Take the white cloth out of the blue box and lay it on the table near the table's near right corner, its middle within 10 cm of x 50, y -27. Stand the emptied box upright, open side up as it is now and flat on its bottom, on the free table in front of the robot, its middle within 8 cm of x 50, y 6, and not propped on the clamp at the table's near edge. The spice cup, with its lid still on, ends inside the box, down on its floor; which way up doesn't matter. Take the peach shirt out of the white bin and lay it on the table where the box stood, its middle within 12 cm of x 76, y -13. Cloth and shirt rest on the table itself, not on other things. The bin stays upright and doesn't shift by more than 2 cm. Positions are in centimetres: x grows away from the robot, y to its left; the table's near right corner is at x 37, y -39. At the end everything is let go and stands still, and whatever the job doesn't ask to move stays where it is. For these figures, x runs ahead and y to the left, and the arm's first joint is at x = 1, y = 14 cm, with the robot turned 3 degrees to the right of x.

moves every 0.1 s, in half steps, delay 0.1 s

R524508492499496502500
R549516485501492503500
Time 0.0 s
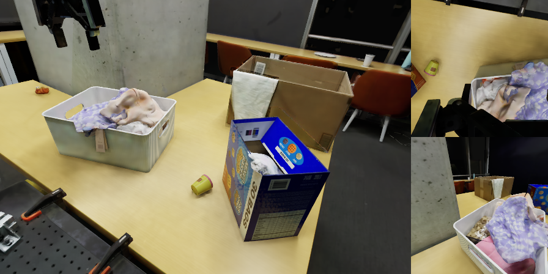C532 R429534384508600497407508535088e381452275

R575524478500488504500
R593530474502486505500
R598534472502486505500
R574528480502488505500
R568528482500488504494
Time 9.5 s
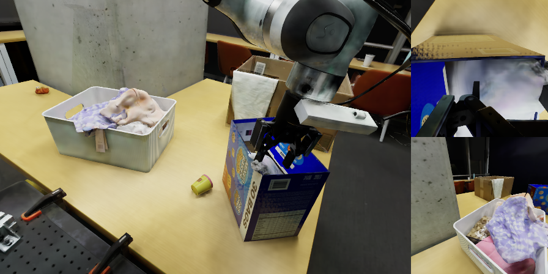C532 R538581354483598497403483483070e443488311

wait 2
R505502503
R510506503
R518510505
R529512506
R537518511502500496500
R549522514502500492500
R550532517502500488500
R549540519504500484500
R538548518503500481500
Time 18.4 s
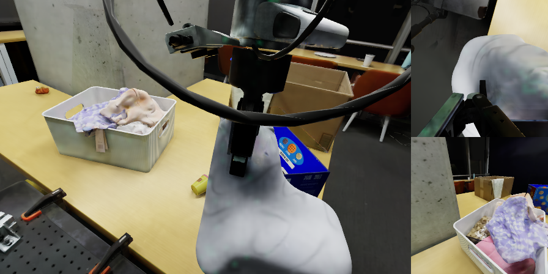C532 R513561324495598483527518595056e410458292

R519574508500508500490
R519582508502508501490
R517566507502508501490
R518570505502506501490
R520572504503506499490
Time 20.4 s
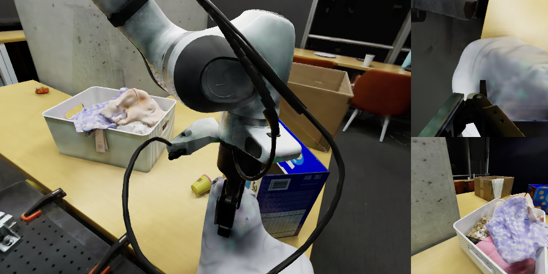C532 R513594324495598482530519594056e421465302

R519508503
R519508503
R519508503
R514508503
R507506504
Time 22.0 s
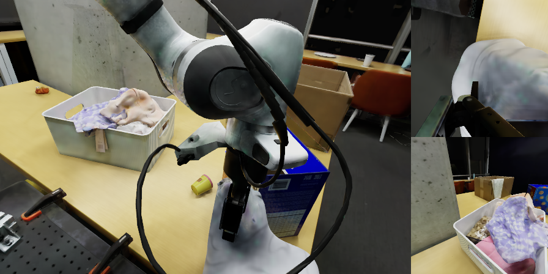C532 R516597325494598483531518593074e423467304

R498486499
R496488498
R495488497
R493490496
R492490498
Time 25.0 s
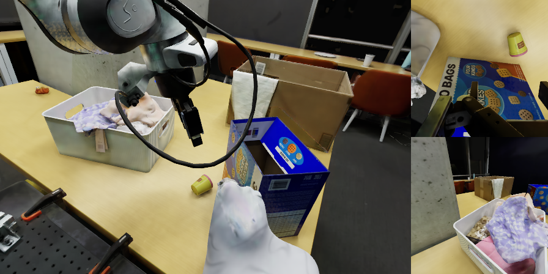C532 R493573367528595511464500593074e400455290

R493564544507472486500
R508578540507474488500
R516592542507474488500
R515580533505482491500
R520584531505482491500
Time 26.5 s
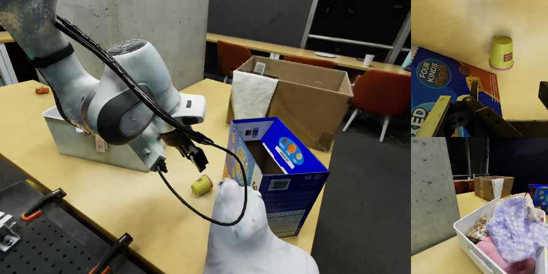C532 R495602378535590528437500577074e417466309

R512532520505494496500
R512532520505494496500
R511526517504494497500
R508520515
R506514514
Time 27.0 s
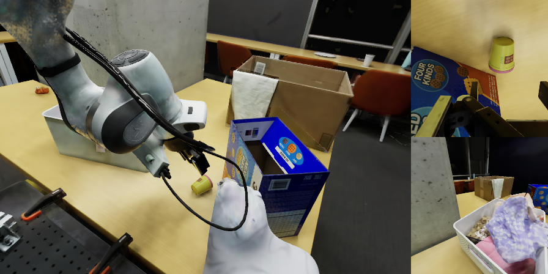C532 R496605379535589529435500576074e419468311

R506510514
R504510514
R504512514
R503512511
R503510506
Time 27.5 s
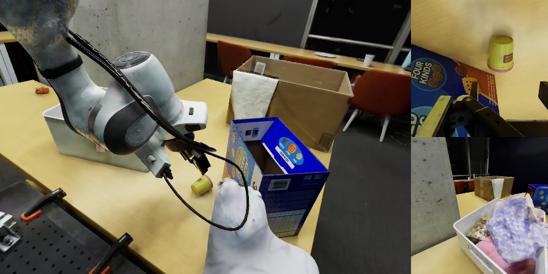C532 R497606380535589530434500575074e421469311

R503506504
hold
hold
hold
R498496499
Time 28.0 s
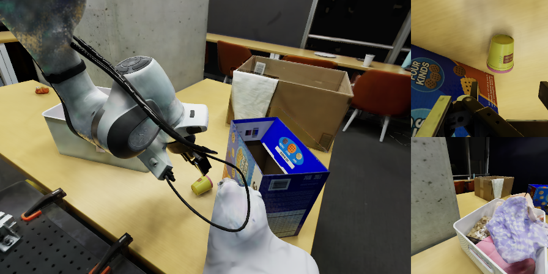C532 R497607381535588531434500575074e423472313

R496498498
R496498498
R496498498
R496498498
R496498498
R496498498
R496498498
R496498498
R496498498
R496498498
R496498498
R496498498
R500520504
R503544508
R504574514
R510594516
R516584517
R522580518
R526570516
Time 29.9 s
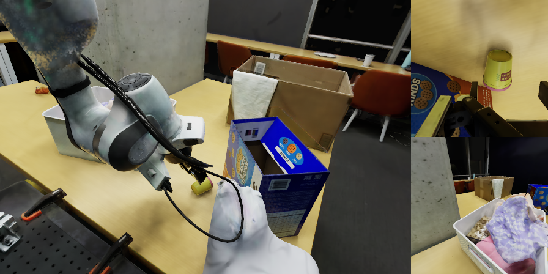C532 R495618382533589531433499574074e426476317

R524562515
R523552512
R521546511
R519540510
R519538510
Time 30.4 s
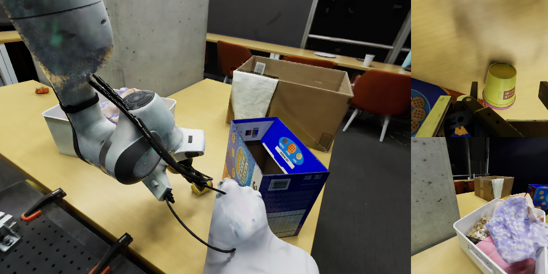C532 R496625382533589531433499574074e429482321

R519536508
R519536508
R517536507
R517534507
R517528507
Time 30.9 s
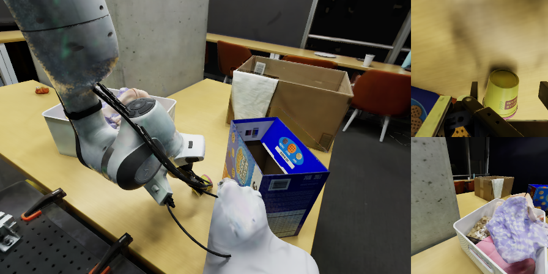C532 R496629382533589531433499574074e431485323

R517522507
R517518507
R517514507
R515514506
R509512505
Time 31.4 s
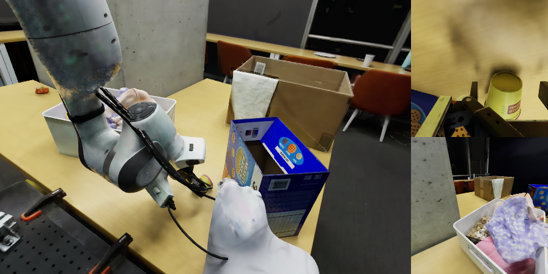C532 R498631383535589531434500575074e431487324

R505506503
hold
hold
R499496497
R497496496
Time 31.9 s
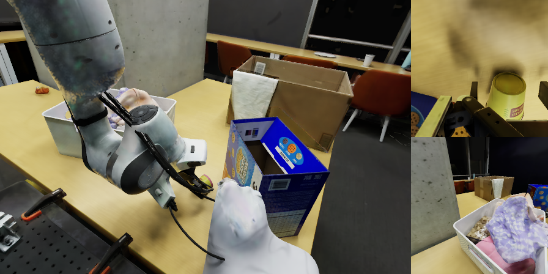C532 R499632384535588531434500575074e432489325

R496496498
R496496498
R496496498
R496496498
R496496498
R496496498
R496496498
R496496498
R496498498
R496498498
R496500495
R496500495
R496500498
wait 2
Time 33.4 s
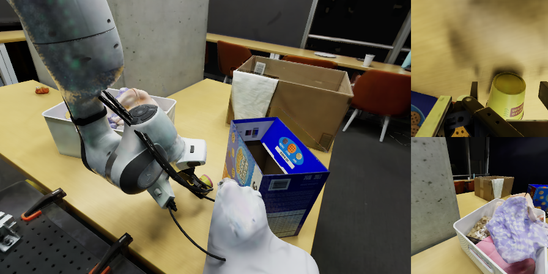C532 R498632383535588531434500575074e431489325

hold
hold
R500500500498500499460
R500500500498500499460
R500500500498500499460
R501500498498500499460
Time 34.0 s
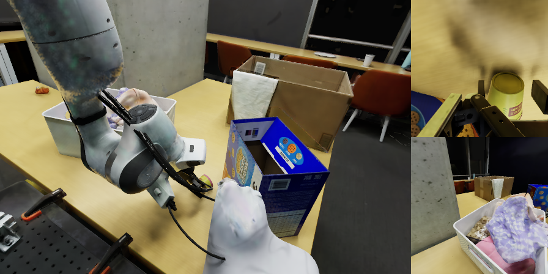C532 R498632384535588531434500575049e431488325

R504500497498500499460
R505502496500500500460
R504502497500500500460
R501502498500500500460
R501502498
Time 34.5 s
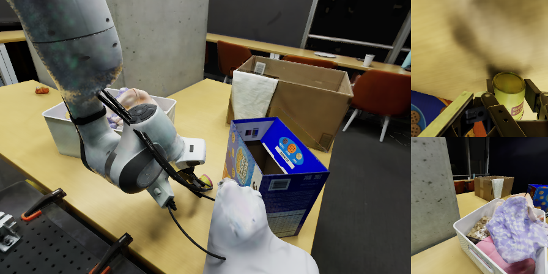C532 R498632383536588531434500575041e430486324

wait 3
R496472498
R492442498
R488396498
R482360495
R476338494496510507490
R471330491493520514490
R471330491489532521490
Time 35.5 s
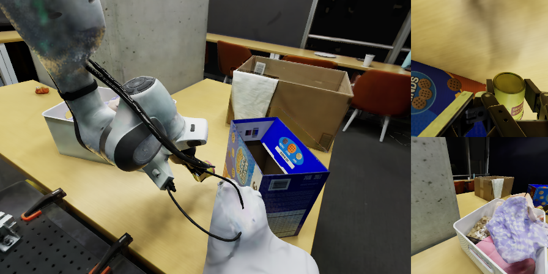C532 R498612383535589528437500578037e422475317

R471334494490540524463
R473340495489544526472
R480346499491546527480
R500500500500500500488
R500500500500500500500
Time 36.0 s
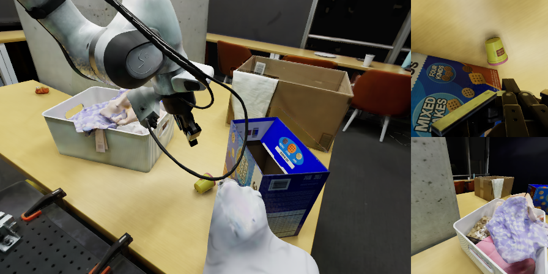C532 R494583382526595515456498590000e408461305

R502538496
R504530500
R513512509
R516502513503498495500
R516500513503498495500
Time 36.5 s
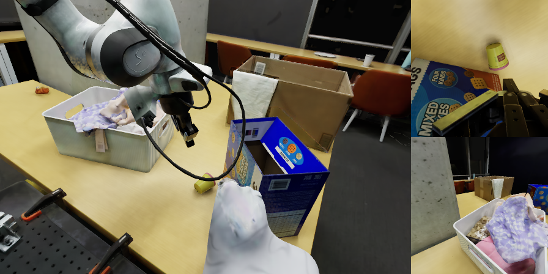C532 R492588380525596514455499589000e407460304

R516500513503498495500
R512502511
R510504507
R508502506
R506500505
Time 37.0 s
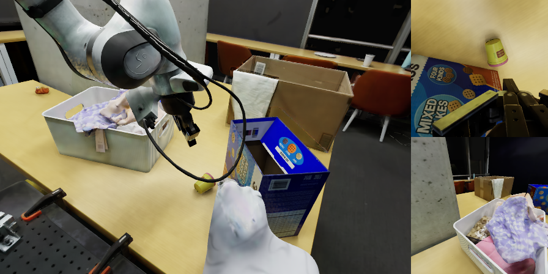C532 R493588381527595516455498589000e407461305

R504498505
R503498504
hold
hold
hold
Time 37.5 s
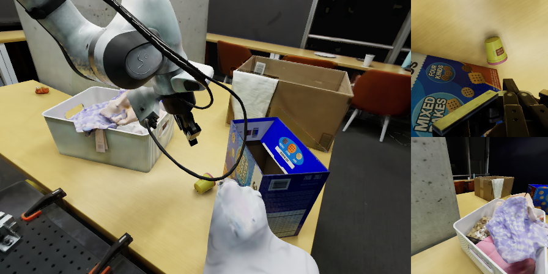C532 R494588382527595516454499589000e408461306

hold
R504516500501494498514
R510530503503488495513
R519556508507478488533
R520572508510474485523
R513566505508480489522
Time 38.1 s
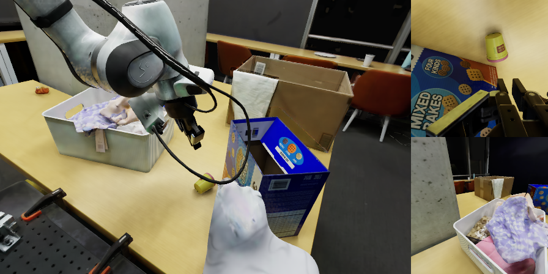C532 R497592383531593520446500584024e411463308

R510562503509482491536
R509550505508484493526
R506540505508484493523
R507534504508488493516
R504524502507490495506
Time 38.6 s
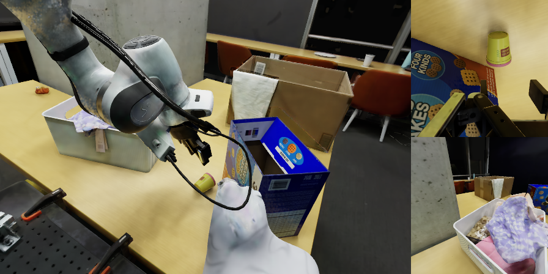C532 R499603384534590527436501577060e418469313

R502520501506492497513
R501516503506494497513
R502516501506494497510
R503516504506494497500
R503518504505492496500
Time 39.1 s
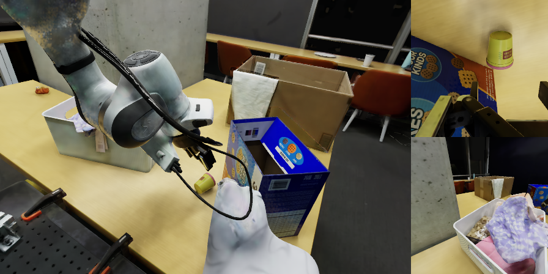C532 R500607385535589530433502574073e422472314

R502514501504494497500
R502508501
hold
R501496503
R500496504
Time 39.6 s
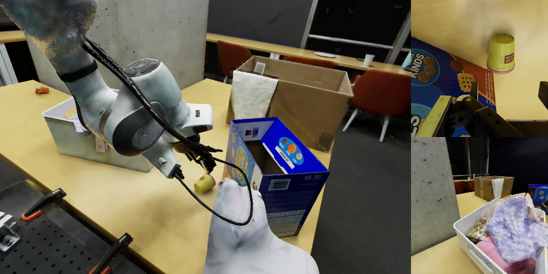C532 R501609384536588531431502572073e424473314

R500496504
hold
hold
hold
hold
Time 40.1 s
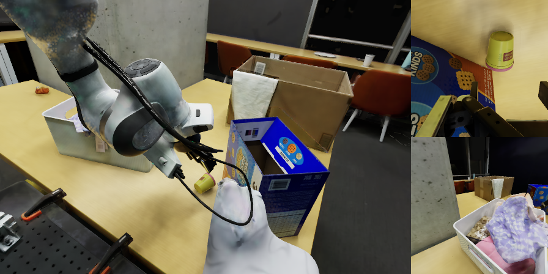C532 R501608385535588533431501572073e425474314

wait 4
R504524502500498500500
R510546507
R514574512500496500500
R521588516501494498500
R520576517
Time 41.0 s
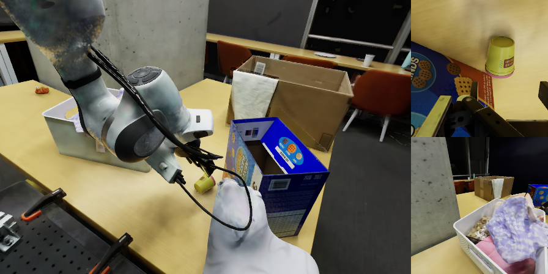C532 R501615385535588533429501571073e428478316

R518570514
R514560512
R512550511
R509538509
R510532507
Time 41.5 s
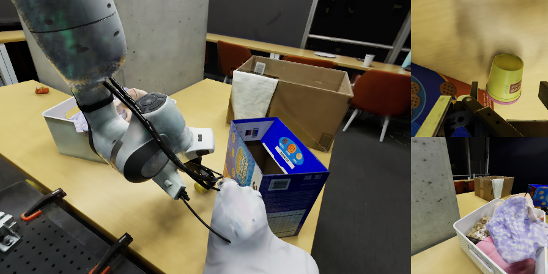C532 R502627387535588534429501570073e433486320

R508526506
R506524505
R507524504
R505524503
R505524503
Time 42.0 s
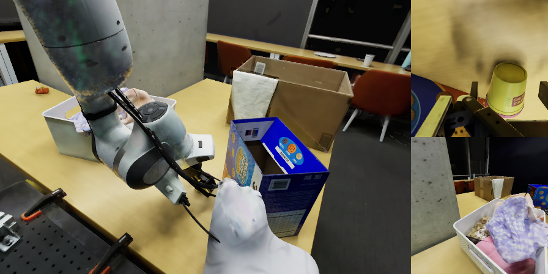C532 R503631387535587534429501570073e435490322

R505522503
R505514503
R505508503
R505504503
R505502503
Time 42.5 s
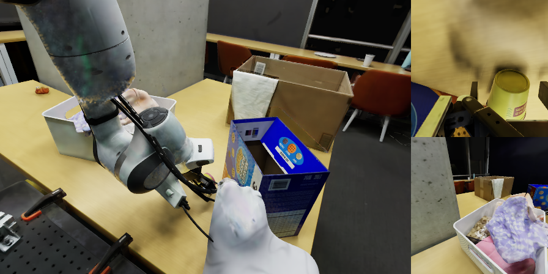C532 R503633387535587534428501570073e436492323

R506502501
R504504500
R503504499
hold
hold
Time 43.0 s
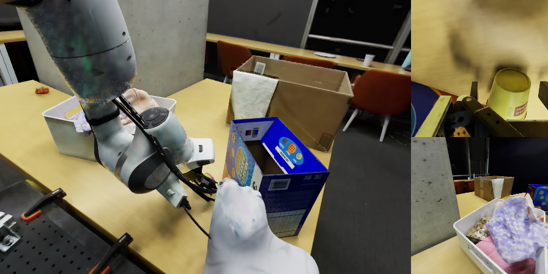C532 R503634387535587534428501570073e436492323

hold
hold
hold
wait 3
R499498502499500502460
R500498500499500502460
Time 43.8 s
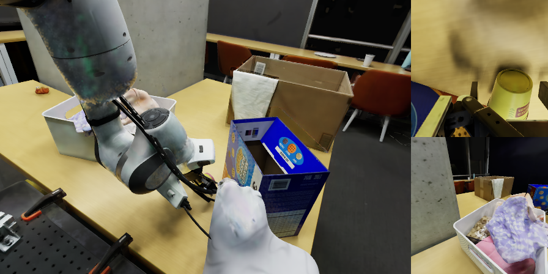C532 R503634387535587534428501570069e437492323

R500498500499500502460
R498500499499500502460
R498500499499500502460
R496500498499500502460
R496500498499500502460
